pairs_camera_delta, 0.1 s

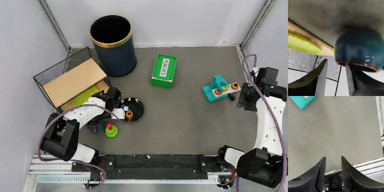R 441 41 851, 17 8 98, 94 29 -19, 30. L -255 92 989, -33 25 91, 1 97 -26, 35. Camera 965, -3 -48 -87

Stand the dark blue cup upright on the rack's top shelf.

R: position x=+0 y=+0 z=+0 grip=+1 | L: position x=+2 y=+2 z=+11 rotation rx=+1.1 ry=+0.3 rz=-0.2 grip=+1
